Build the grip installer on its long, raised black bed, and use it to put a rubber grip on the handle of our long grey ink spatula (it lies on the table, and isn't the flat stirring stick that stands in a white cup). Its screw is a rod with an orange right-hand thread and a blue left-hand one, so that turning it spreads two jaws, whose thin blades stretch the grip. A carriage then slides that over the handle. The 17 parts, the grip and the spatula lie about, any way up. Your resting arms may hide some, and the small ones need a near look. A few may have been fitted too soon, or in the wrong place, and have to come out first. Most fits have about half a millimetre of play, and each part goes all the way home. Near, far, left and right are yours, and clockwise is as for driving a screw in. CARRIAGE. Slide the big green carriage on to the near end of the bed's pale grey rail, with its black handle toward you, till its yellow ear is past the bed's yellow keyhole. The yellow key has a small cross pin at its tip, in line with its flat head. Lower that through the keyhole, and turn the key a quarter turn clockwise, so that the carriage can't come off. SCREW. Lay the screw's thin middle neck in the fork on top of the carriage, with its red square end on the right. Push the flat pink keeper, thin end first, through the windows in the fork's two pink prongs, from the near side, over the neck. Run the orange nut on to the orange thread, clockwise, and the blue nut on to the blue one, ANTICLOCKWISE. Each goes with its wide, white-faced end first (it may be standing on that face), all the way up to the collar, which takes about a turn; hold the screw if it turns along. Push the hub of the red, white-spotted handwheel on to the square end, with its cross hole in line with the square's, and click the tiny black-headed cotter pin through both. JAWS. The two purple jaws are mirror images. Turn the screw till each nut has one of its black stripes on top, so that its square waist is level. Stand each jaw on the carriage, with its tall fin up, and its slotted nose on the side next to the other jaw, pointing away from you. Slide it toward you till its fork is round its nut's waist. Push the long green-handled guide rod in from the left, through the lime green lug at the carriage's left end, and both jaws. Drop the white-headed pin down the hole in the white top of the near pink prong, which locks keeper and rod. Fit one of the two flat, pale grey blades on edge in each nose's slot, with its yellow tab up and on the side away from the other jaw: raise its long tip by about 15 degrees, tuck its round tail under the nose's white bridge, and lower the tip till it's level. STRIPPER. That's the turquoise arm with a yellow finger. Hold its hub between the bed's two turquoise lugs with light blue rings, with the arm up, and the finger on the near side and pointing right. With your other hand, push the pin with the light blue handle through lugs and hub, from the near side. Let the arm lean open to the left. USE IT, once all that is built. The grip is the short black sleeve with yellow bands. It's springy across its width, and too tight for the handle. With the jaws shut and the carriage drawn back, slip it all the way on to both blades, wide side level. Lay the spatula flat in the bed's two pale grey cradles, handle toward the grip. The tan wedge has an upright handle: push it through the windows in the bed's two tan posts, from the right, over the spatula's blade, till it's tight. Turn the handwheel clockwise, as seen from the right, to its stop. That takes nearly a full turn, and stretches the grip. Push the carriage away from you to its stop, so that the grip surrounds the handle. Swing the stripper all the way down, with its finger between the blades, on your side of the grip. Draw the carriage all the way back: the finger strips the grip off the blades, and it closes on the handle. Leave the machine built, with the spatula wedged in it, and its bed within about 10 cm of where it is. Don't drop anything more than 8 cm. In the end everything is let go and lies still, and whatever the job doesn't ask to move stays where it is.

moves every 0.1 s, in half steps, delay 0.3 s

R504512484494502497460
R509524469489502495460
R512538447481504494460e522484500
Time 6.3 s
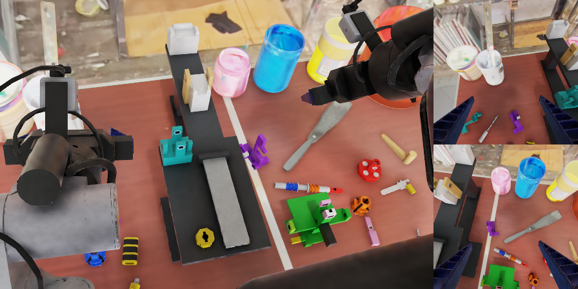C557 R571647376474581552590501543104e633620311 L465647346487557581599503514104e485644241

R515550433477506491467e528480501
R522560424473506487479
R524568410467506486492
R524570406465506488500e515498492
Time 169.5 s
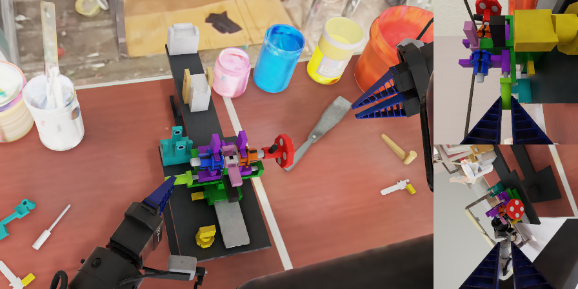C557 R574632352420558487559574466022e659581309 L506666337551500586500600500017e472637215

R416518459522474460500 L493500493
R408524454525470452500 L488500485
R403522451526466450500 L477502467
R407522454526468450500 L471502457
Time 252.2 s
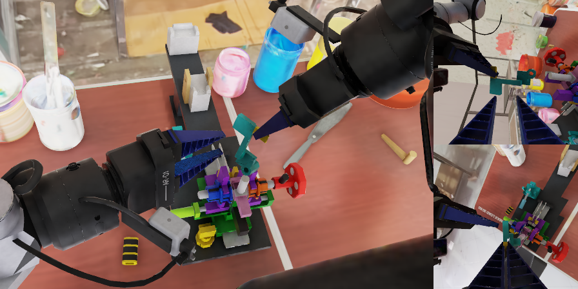C557 R528618329443582503562540568006e627577333 L519624328588506547501599485033e435606232

R436548565526444497495 L461604522509500525500
R434546567526444497495 L466594520509500525500
R446550556523448496495 L472576515508500519500
R457554546521454496495 L479560512506500515500
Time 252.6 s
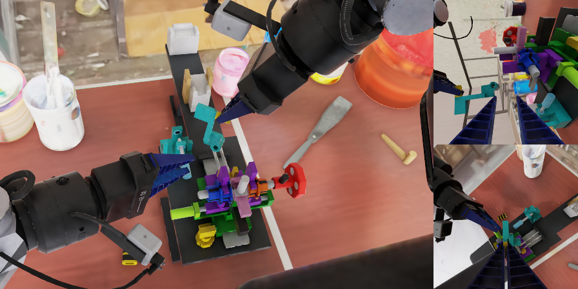C557 R516626340445583496529524593006e614582336 L510647332586520547481598493033e438611235

R479556526517464496495 L485542508503502510500
R495554510512470497495 L491528507503502508500
R500542502508478499495 L496514504
R502530498506488499495 L500504500
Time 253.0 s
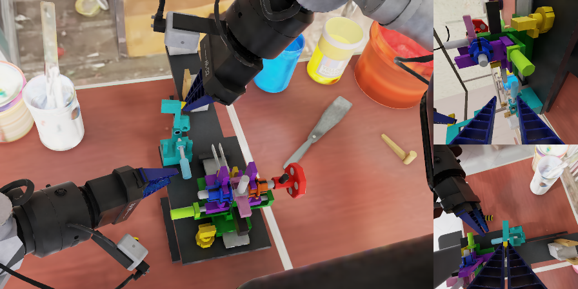C557 R506636350449585490491506599006e599585336 L505661335583529548468595498033e440615238

R500514498504494498495
R500506498e496512498
Re496510498
hold
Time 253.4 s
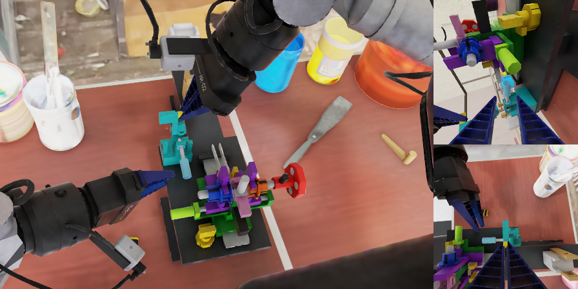C557 R505643351451587489477500597006e597587336 L504664335582531548465594500033e441616239

hold
hold
L511506507
L523510515502498504500
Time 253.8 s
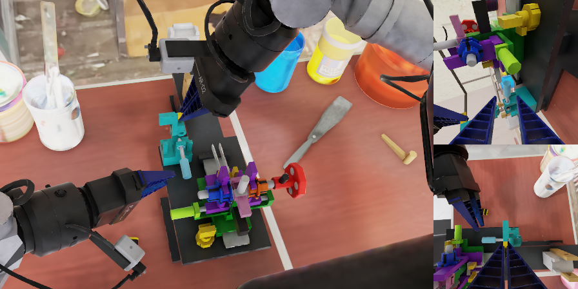C557 R505644351452587489476500597006e597588335 L504664335582531548465594500033e441616239

L530510517
L534508516
L529508513
L521508510
L513506509
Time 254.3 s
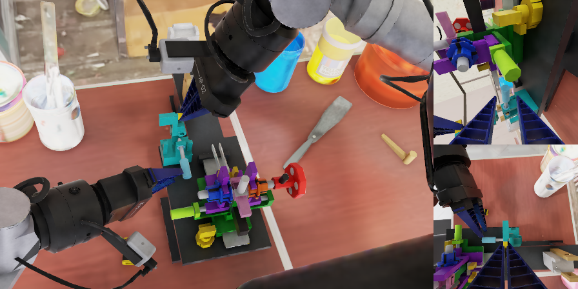C557 R505644351452587489476500597006e597588335 L508666338581532549463593500033e442618241

L509504507
L504502502
hold
hold
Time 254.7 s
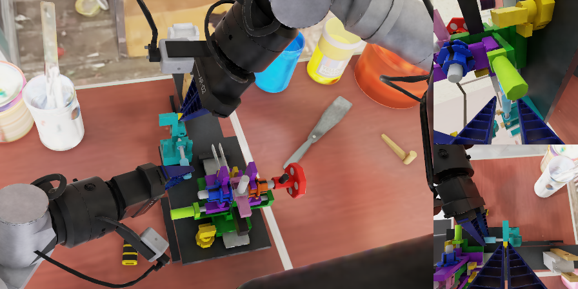C557 R505644351452587489476500597006e596589335 L512667340581532549463593500033e444619243

hold
L500500500500500500467
L500500500500500500467
L500500500500500500481
L500500500500500500488
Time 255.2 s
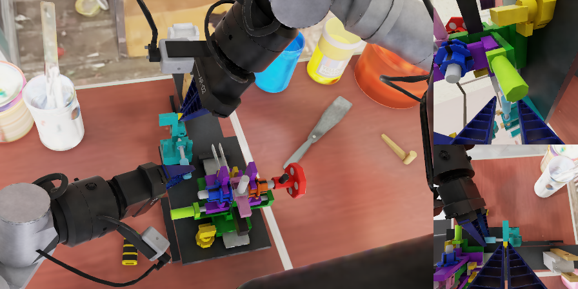C557 R505644351452587488476500597006e596589335 L512667340581532549463593500026e444620244

L500500500500500500488
L500500500500500500488
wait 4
R500506500 L503498494496500500490
R500510498500502502495 L503496488490500497490
R498508498 L503496488494500499490
R500506500 L503496490494500499490
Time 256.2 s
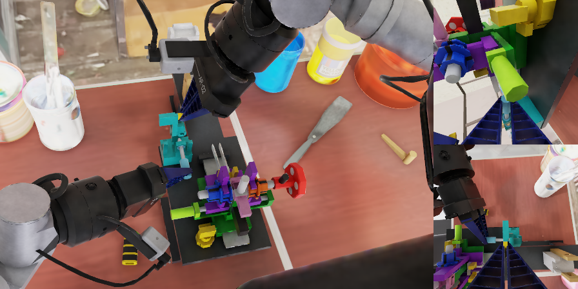C557 R505644351452587488476500597006e596589335 L512667340581532549463593500013e444620244

R500508500 L503496488492502497490
R500510500498500502495 L501496490494502497490
R500510500 L501498494
R500508500
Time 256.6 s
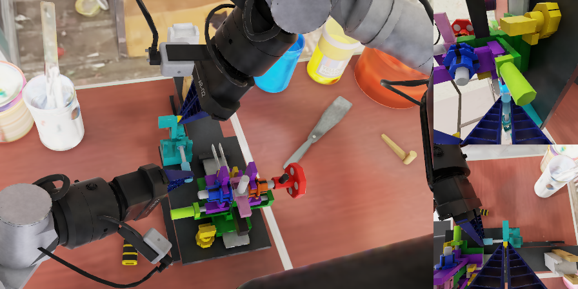C557 R505646351451586489477500597006e597590335 L513667338581534547465593494013e442617243

R498508498
R498506500
R500508500
R500510500
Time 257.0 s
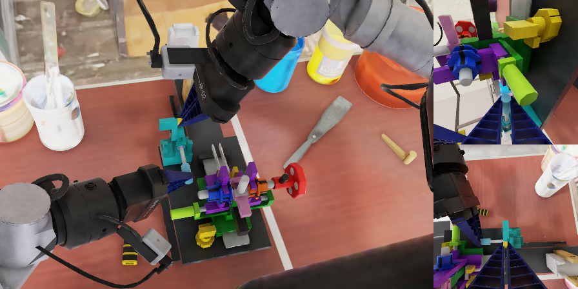C557 R505647351450586488477501597006e598591335 L513666337582534546465594493013e442617243

R500510500
R500508500
R500508500
R500510500
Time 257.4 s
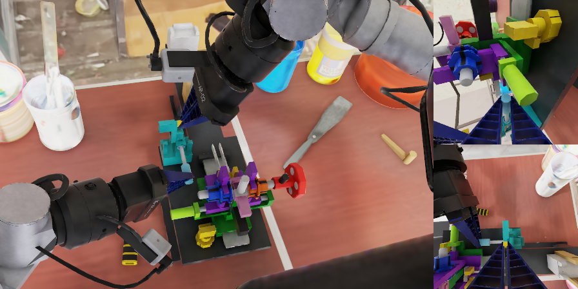C557 R505649351450586488477501597006e598592335 L513666337582534546465594493013e441617243

R498510500
R500508500
hold
hold
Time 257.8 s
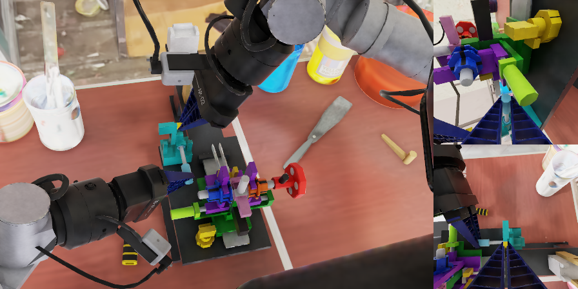C557 R505651351450586488477501597006e598593335 L513666337582534546465594493013e441617243

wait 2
L500500504
L499500506
L497500510
L499500510
L499500510
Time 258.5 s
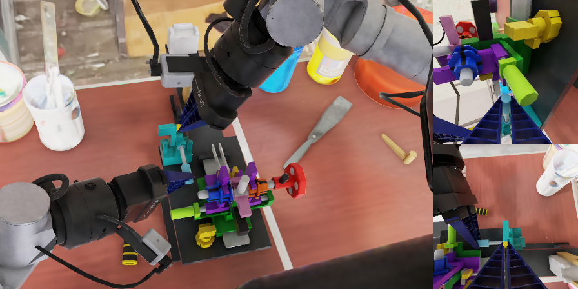C557 R505651351450586488477501597006e598593334 L513666337582534546465594493013e441617243

L499500510
L496498516
L496498522
L493498527
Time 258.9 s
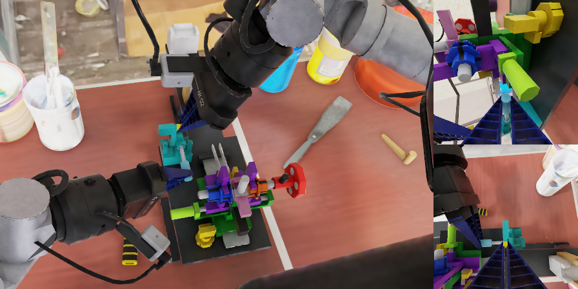C557 R505651351450586488477501597006e598593334 L513666339582534546465594493013e442617245

L489498531
L492498521
L492498519
L491498523
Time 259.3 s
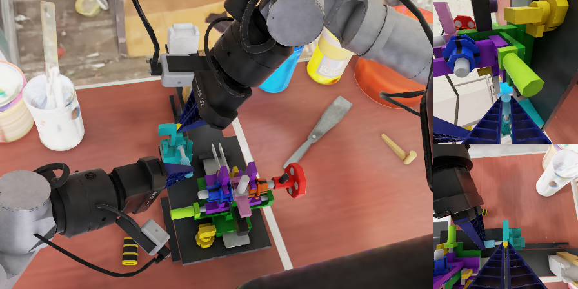C557 R505651351450586488477501597006e598593335 L513666341583534544466594492014e442617247

L491498525
L489498525
L489498525502494500490
L489498527502494502490
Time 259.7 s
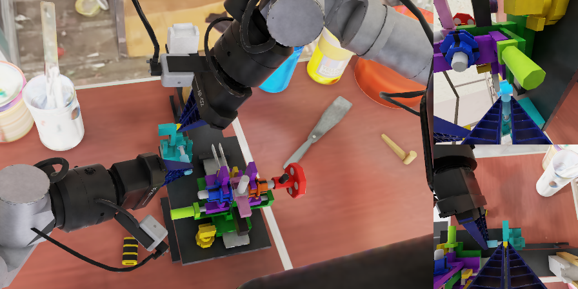C557 R505651351450586488477500597006e598593334 L513667342584534543466594492014e443617249

L487498529502494502490
L487496531504494502490
L487496531504492502490
L487496529504492502490
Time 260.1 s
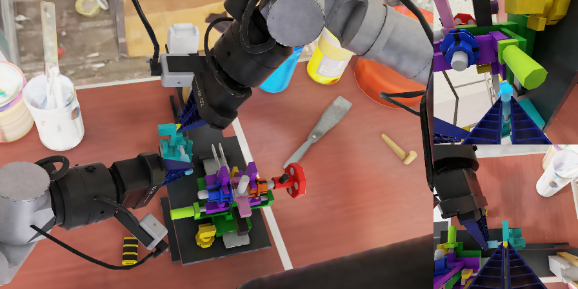C557 R505651351450586488477501597006e598593334 L513667342584534542466594492013e443618250

L487496529504492502490
L487496529504492502490
L485496529504492502490
L485496529504492502490
L487496529504492502490
L485496529504492502490
L485496529504492502490
L485496529504492502490
L485496529504492502490
L485496529504492502490
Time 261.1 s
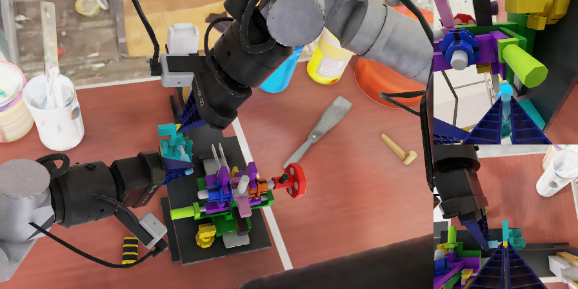C557 R505651351450586488477501597006e598593334 L513667342584534541466594492013e443617251

L485496527504492502490
L487498523504490502490
L490498519504490502490
L490498515504492502490
L493498511504494502490
L495498508504494500490
L496500504
L498500500
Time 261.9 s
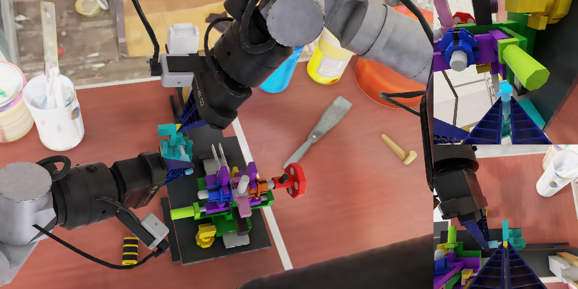C557 R505651351450586488477501597005e598593334 L513667343583534543466594492013e443618250

L500500496
hold
hold
hold
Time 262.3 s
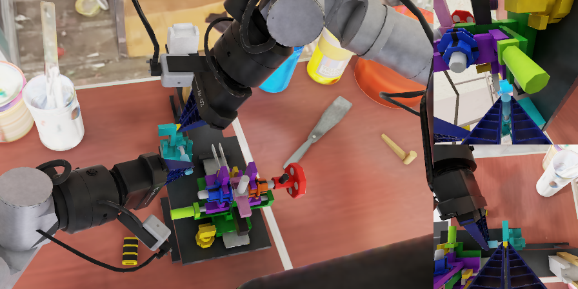C557 R505651351450586488477501597005e598593334 L513667343582534546466594492014e443618248

hold
L501500490498504502490
L502500484498506500490
L502500484498506500490
L501500492
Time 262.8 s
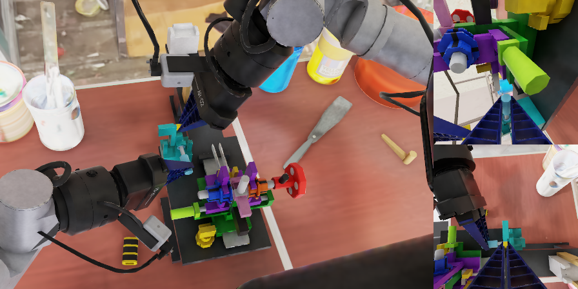C557 R505651351450586488477501597005e598593334 L513666342582534546466594492013e443618248

L503498490498504500490
L503498488
L502500486498504498490
L501500488498504498490
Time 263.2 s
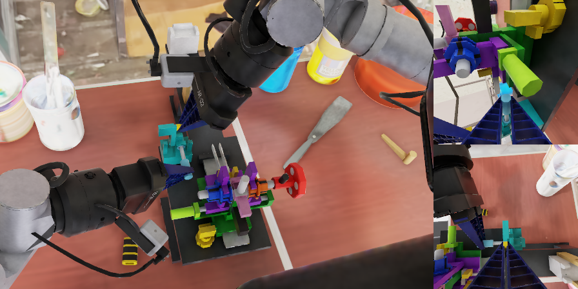C557 R505651351450586488477500597005e598593334 L513666340583534543465594492013e442617247

R498496498 L501500494
R498496498
hold
hold
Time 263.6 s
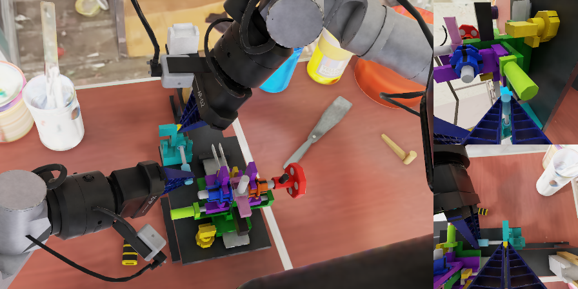C557 R505652351450586488477500597005e598593334 L513666337585534540466594492014e442616247

L500500502
L500500504502496500490
L499500508
L499500510
L497500512
L497500512
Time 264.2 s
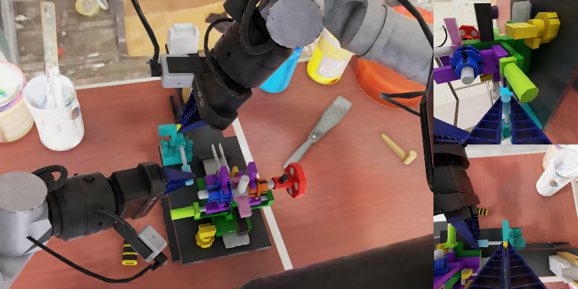C557 R505651351450586488477501597005e598593334 L514666337585534541466594492014e442616246

L499500510
L497500512
L496500516
L496500522
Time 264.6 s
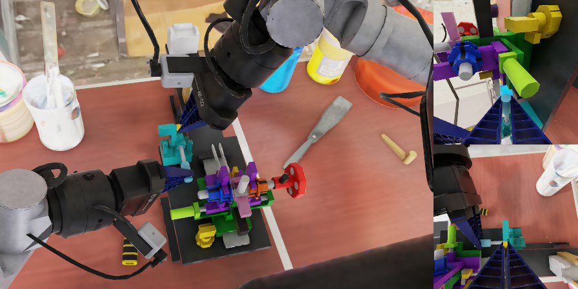C557 R505651351450586488477501597006e598593334 L513666339584534541466594492014e442617248

L495500524
L496500520
L496500514
L497500512
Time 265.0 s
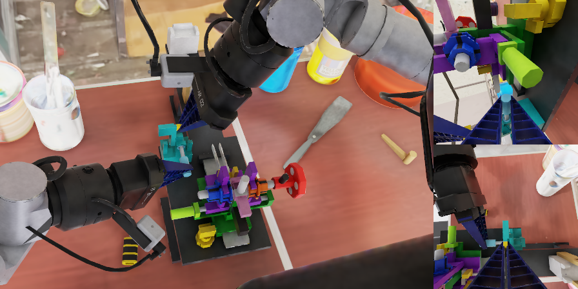C557 R505651351450586488477500597006e598593334 L512666342584534541466594492014e443617250

L496500514
L496500516
L497500510
L499500508
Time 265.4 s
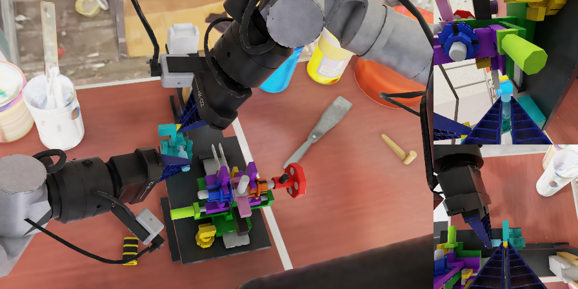C557 R505651351450586488477500597006e598593334 L512666344584534541466594493014e444617252

L499500508
L497500508
L497500508
L499500506
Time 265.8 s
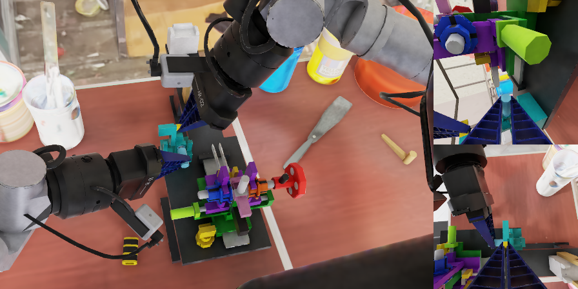C557 R505651351450586488477500597006e598593334 L511666346584534541466594493014e444618253

L499500506
L500500504
hold
hold
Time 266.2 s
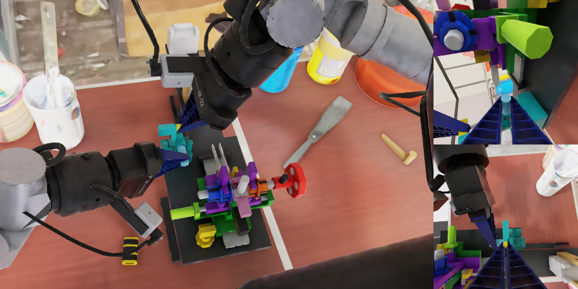C557 R505651351450586488477500597006e598593334 L511666346585534541466594492014e444618254

L500500502500500500514
L500500500500500500510
L500500500500500500507
hold
L492496495
L485494492
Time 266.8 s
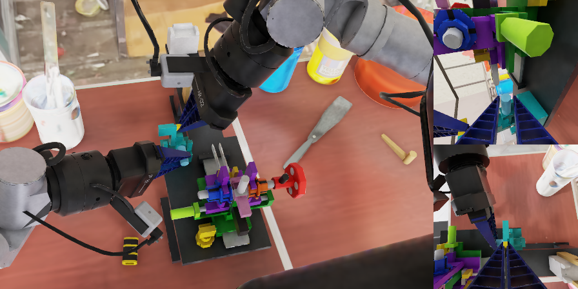C557 R505651351450586488477500597006e598593334 L511666347584534541466594492023e444618254

L469488485
L458482479
R498500500503500494495 L456492481510510515500
R494502499503500488495 L460504483523520533500
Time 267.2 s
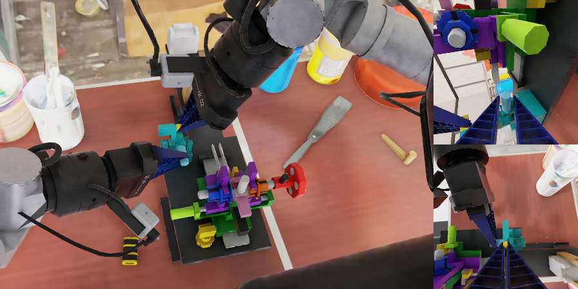C557 R505651351450586488477500597006e597593335 L509665346585534541466594492023e443617253

R490504497506500481495 L461510486533530544500
R490504499506500479495 L463512486537536550500
R490504499507500477495 L463514488537538550500
R490504499507500477495 L463516486537542550500
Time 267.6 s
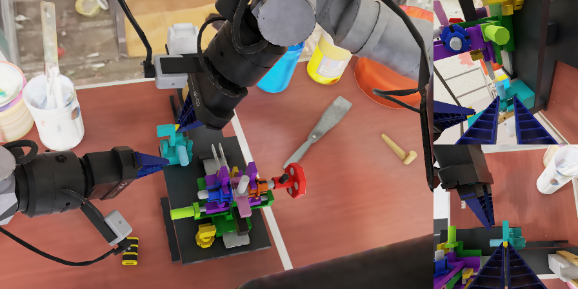C557 R504651351455589489477500597006e593591334 L501665342582543537451587507023e440612252

R492504499504500480495 L463518486535546550500
R494502499504500484495 L463516486533546550500
R496502500503500488495 L463516486531548548500
R498502500503500492495 L463516486529552545500
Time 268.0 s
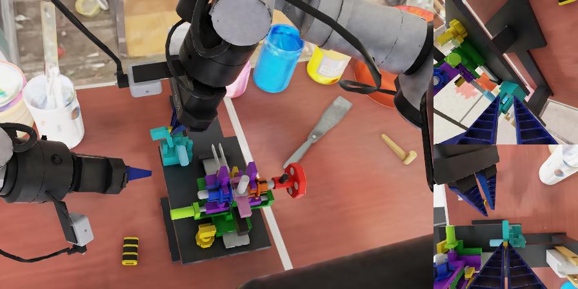C557 R502652350470595493477500597006e581586333 L492669339572564529431557546023e437606254

L462514484527554545500
L462512480525554545500
L467508474523556543500
L471504469521558543500e493486493
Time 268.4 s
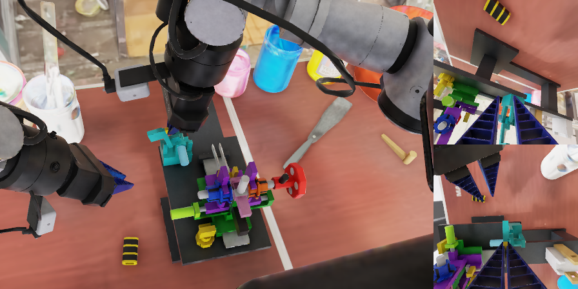C557 R501652350477597495478500597005e575584330 L484673336555581522442518579023e435600256

L476506465520560540500e495490491
L482506464518562536500
L490522467514564534500
L499536474512568534500
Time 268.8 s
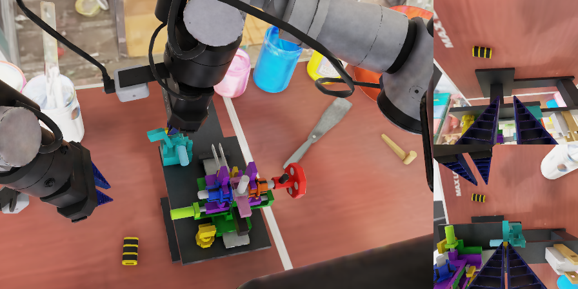C557 R501652350477597495477500597005e575584330 L477675331535592518479489597023e434596256

L508546481511568531500
L514548483509568529500
Re502488502 L516550484507568527500
Re502486502 L514550483507570527500
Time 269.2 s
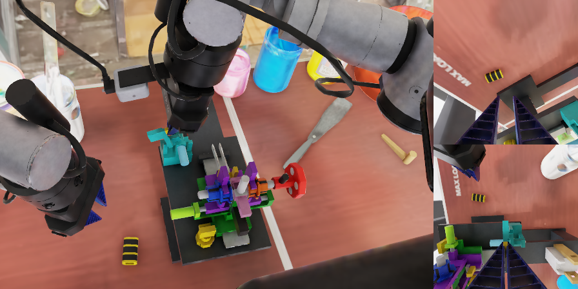C557 R501652350477597495477500597005e575584330 L475681325518597516531479593023e434596257

L516554486509570527500e519536512
L522556486509570525500e521540508
L532552487508564521500
L533544494508558517500
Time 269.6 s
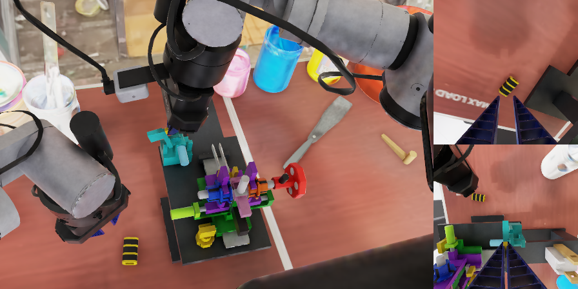C557 R501653350477597495477499597005e575582330 L477690323507598516572483567023e436600261

L532532498507548513500
L526526499505538511500
L518516502505526509500
L510512501503516506500
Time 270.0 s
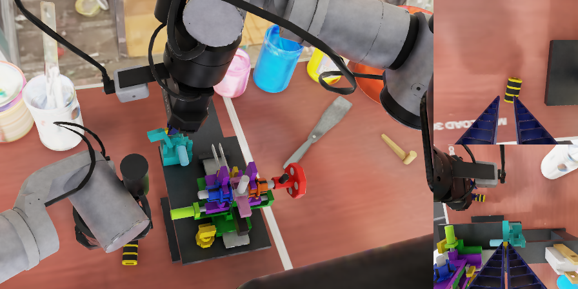C557 R501653350477597495477500597005e575582330 L483701321500597523598495521023e441607263

L506506501502508502500
hold
hold
hold
